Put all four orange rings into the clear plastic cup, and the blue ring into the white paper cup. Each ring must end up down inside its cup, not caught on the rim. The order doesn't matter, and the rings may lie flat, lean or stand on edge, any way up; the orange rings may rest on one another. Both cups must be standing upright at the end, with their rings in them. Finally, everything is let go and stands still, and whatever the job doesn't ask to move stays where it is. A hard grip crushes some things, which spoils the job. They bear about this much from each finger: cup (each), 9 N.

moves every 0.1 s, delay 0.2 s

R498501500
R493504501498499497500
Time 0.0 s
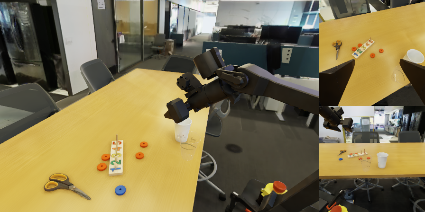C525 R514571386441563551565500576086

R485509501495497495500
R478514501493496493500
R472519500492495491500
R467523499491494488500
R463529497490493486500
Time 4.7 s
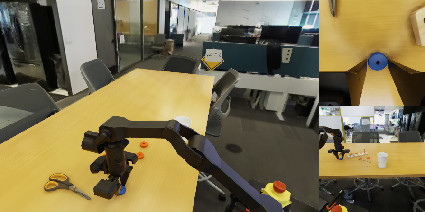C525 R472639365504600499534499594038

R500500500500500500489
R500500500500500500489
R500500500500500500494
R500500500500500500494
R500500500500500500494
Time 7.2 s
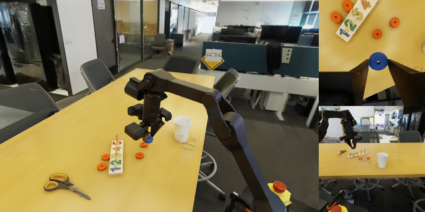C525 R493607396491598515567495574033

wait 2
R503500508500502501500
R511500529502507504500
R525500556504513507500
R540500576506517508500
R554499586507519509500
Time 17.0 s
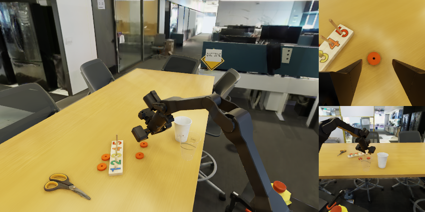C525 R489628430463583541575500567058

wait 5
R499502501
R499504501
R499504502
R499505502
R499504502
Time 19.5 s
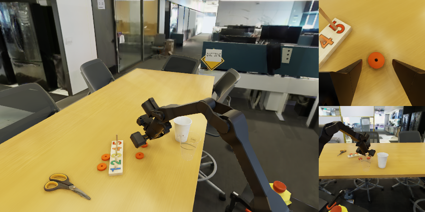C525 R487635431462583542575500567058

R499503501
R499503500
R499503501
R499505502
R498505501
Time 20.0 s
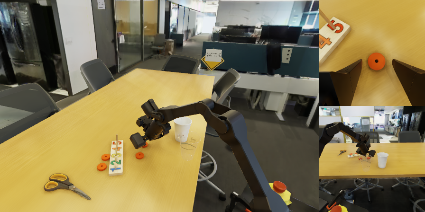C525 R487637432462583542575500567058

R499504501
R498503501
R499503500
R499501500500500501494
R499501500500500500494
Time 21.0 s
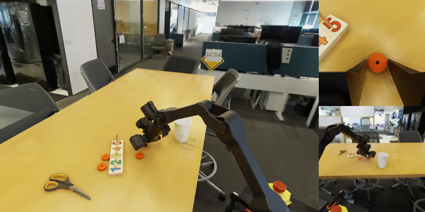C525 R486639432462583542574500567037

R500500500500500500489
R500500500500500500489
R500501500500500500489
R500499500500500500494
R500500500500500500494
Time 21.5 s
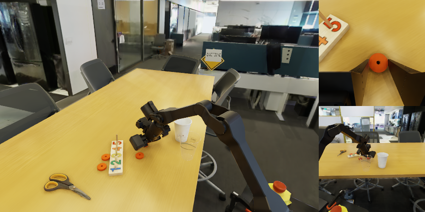C525 R486639432462583542574500567032

R500500500500500500494
R500500500500500500505
hold
hold
R503490498
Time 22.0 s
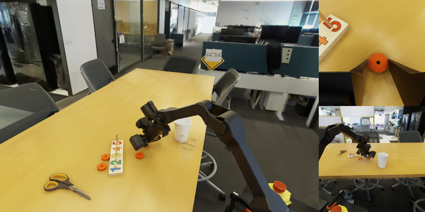C525 R486639432462583542574500567033

R506480496498501499500
R515466490494503496500
R523456486491505494500
R531457484489506492500
R535460484489506492500
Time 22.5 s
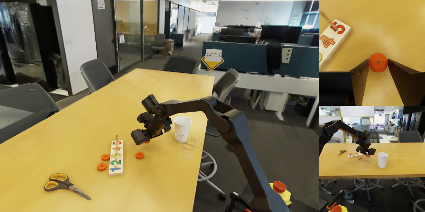C525 R490629430466586538576501565033

R539464484489506492500
R541466483489505493500
R538472486490505493500
R533477487491504494500
R518488492495502497500
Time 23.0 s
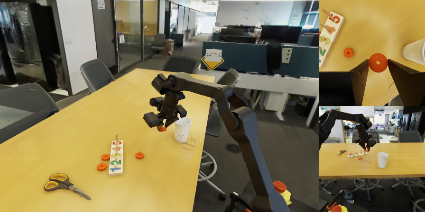C525 R508610422482595524583501556033

R506497498
hold
hold
hold
hold
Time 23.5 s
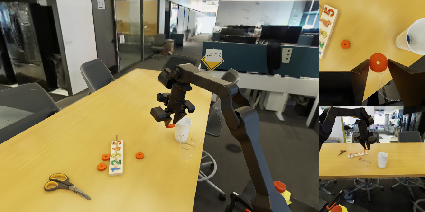C525 R515605420486597519584502554033

R522501493495503496500
R563503478486507490500
R574502473484509489500
R542500483491505494500
R508500495
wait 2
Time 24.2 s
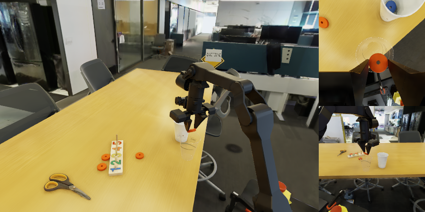C525 R536605413498600504589500547033

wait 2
R500501500
R500503500
R500505500
R499505500
R499504500499500499500
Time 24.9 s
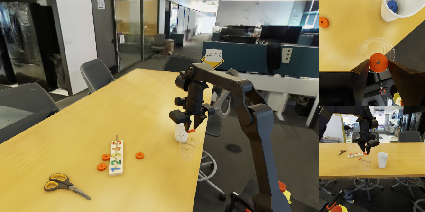C525 R536606412498600504588500547033

R500504500
R500505500
R500505499
R500504500
R500504500
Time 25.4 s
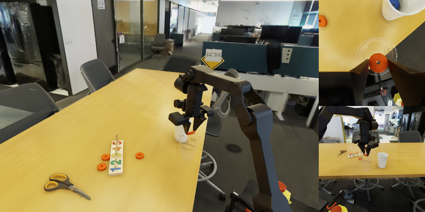C525 R536608412499600503588500547033

R500504500
R500505500
R500503500
R500503500
R500503500499500500500
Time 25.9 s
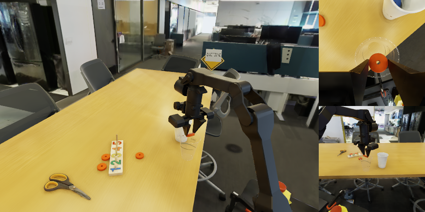C525 R536611412499600503588500547033

R500505500
R499504500
R499505500
R500505500
R500505500
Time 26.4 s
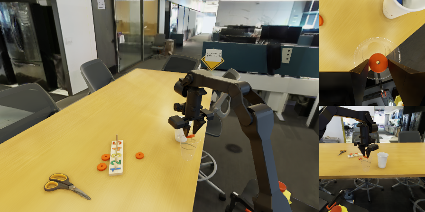C525 R536612412499600502588500547033

R500504500
R500504500500500499500
R500505500
R500505500
R500505500
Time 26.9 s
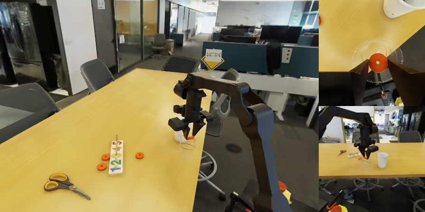C525 R536614412500600502588500547033

R500504500499500500500
R499504500
R500505500
R500506500
R500505500
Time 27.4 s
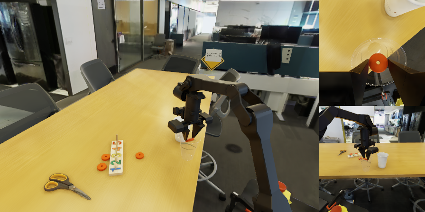C525 R536617412500600501588499547033

R499504500
R500504500
R500504500
R500505500499500500500
R500505500
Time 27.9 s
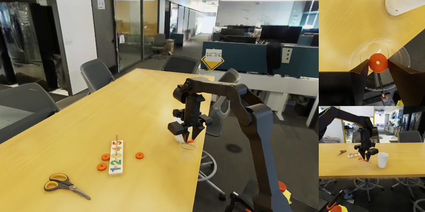C525 R536619412500600501588499547033

R501505501
R500505500
R500505500
R500505500
R499504500
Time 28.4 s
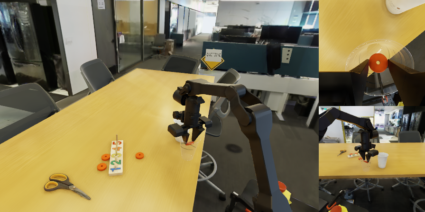C525 R536621412500600500588500547033

R500504500
R500505500
R500505500
R499503500
R500501500
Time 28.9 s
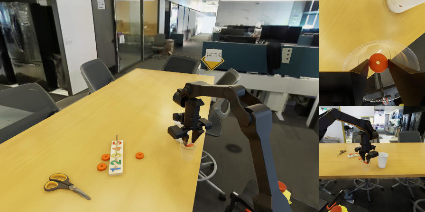C525 R536624412500600500588500547033

hold
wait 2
R499500500500500500514
R500500500500500499508
hold
hold
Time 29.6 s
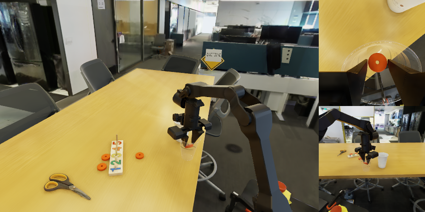C525 R536624412500600500588500547041

hold
hold
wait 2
R501492500
R500482499
R499469500
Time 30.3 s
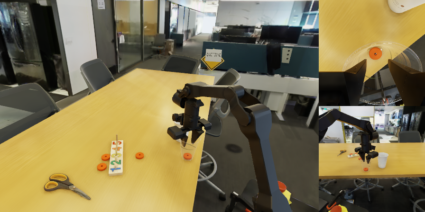C525 R535624412500600500588500547041

R498459499
R486461499503496503500
R475466499507492505500
R470474500508491506517
R473479500507492505517
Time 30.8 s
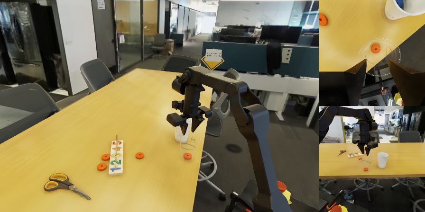C525 R532608412499600503587500549041

R485489500504496503507
R495497500
hold
hold
hold
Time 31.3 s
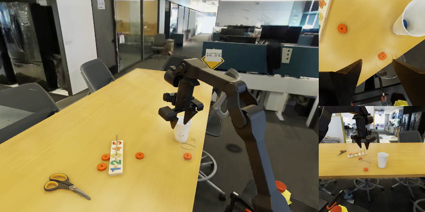C525 R524601412493599510582500557058

hold
R488508502500497500500
R458529508502492501500
R424553509503487502500
R407568502504484503500
R413568491504485503500
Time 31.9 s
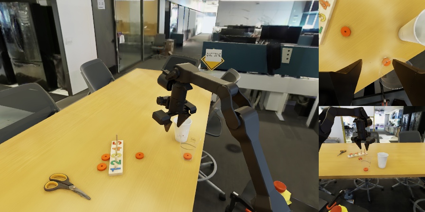C525 R513609414491599511578500563058

R441548489503490503500
R475520495501496501500
R495502501
hold
hold
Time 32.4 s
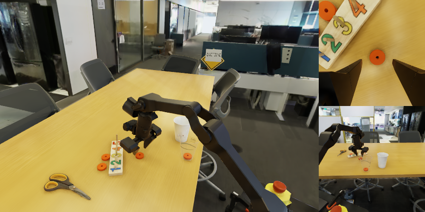C525 R484632411485598512565500576058

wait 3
R499502500
R500504500
R500505500
R500505500
R499505500
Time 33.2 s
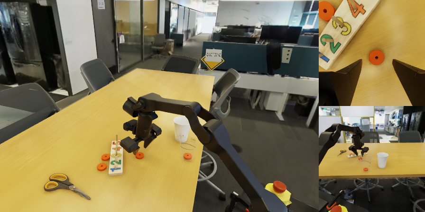C525 R484633411485598512566500576058

R499504500
R500504500
R500504501
R499504500
R499504500
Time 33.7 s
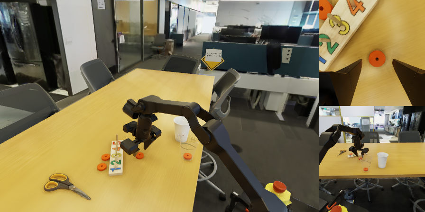C525 R484635411485598512566500576058

R499505500
R500504500
R500504500
R500504500
R500505500
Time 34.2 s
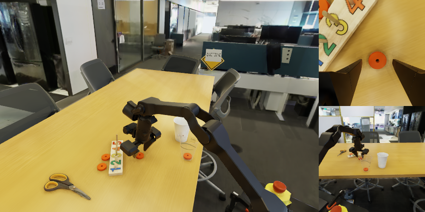C525 R483637411485598512566500576058

R500505500
R500504501
R500503500
R500502500500500500494
R500500500500501500494
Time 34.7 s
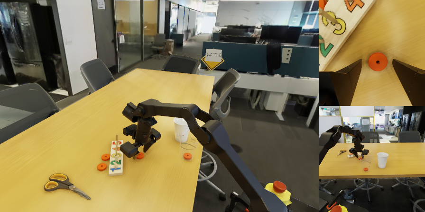C525 R483639411485598512566500576058

R501500500500500500489
R500500500500500500489
R500500500500500500489
R499500500500500500489
R501501500500500500489
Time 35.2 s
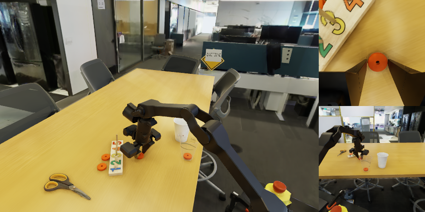C525 R483639411485598513566500575038

R501500500500500500489
R500501500500500500489
R500500500500500500489
R500500499500500500494
R500500500500500500494
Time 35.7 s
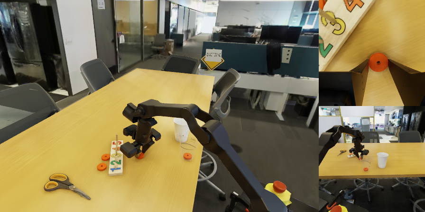C525 R483639411485598513566500575032

R500500500500500500494
R500499501500500500505
hold
hold
hold
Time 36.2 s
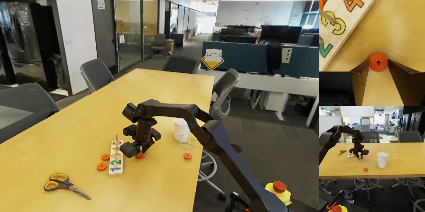C525 R483639411485598513566500575033

hold
R504491499
R509483499
R521474499498504499500
R530468499497508498500
R537468499497510497500
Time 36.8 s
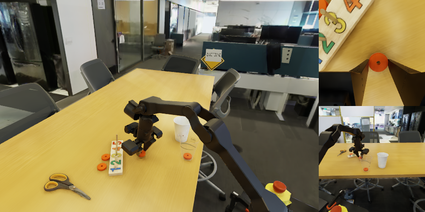C525 R486635411486598513566500575033

R538469499497510497500
R539471500496509497500
R539472500496509497500
R540473500497509497500
R540473500497510497500
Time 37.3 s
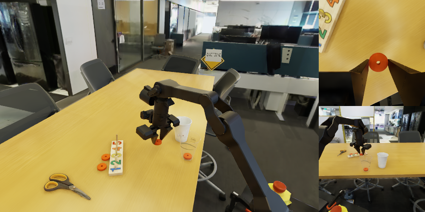C525 R504619411493599508578501563033

R536476500498508499500
R531480500499507500500
R517490500500504500500
R506497500
hold
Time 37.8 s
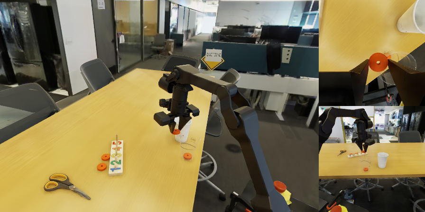C525 R521607412496600506586500551033

hold
hold
hold
R514499501499501499500
R541500502497504498500
R548501501496505497500
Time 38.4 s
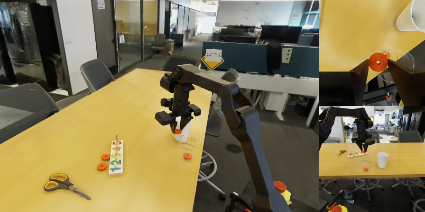C525 R523607412497600506586500551033

R527501499497503498500
R505500499
hold
hold
hold
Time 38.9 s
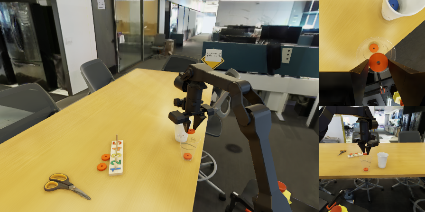C525 R536606412500600502588499547033

hold
R500502500
R500504500
R500505500
R500505500
R500504500
R500504500
R500503500
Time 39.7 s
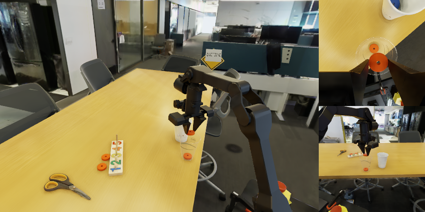C525 R536609412500600502588499547033

R500504500
R500504500
R500505500
R500504500
R500505500
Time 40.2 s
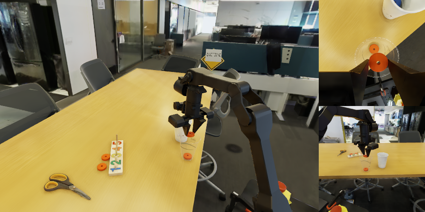C525 R536611412500600502588499547033

R500504500
R499503500
R500503500499500500500
R500504500
R500505500
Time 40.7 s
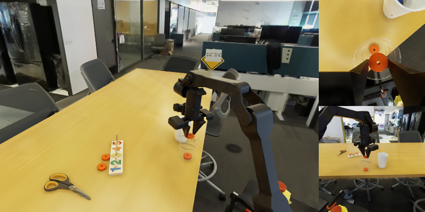C525 R536612412500600502588499547033

R500505500
R500505500
R500504500
R500504500
R500503500
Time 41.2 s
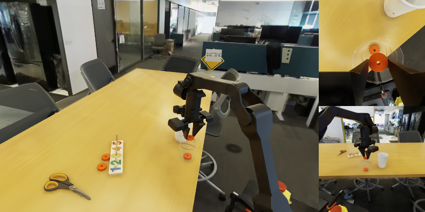C525 R536615412500600501588500547033

R499503500
R500504500499500499500
R500504500
R500505500
R500504500
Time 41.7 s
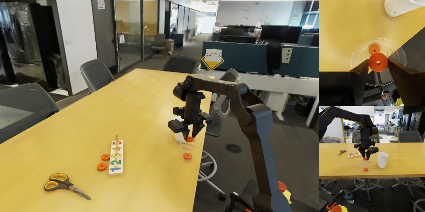C525 R536617412500600500588500547033

R500503500
R500503500
R500504501
R500505500
R500505500
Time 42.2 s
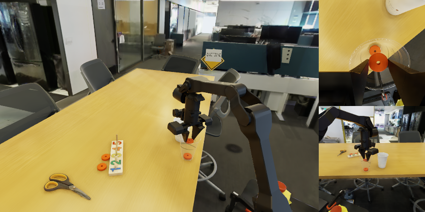C525 R536619412501600500588500547033

R500505500
R500504500
R500503500
R500504500
R500504500
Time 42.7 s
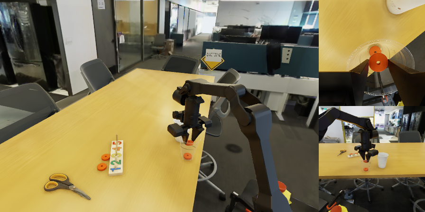C525 R536621412501600500588500547033

R500504500
R500504500
R500504500
R500505500
R500503500
